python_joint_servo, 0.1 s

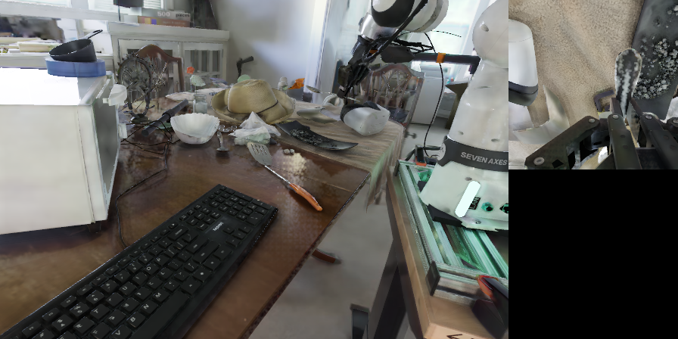R joints -30 -25 -24 -169 -8 166 -16, 300 273 161, 18 29 -94, -85 52 -1, 13. Camera -662 260 308, 88 25 -41, 30 -95 7
arm.servo_j([-0.523, -0.428, -0.420, -2.958, -0.131, 2.902, -0.286])
arm.gripper.move(0.013)

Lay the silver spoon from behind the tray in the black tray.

arm.servo_j([-0.558, -0.475, -0.370, -3.019, -0.140, 2.932, -0.228])
arm.gripper.move(0.000)
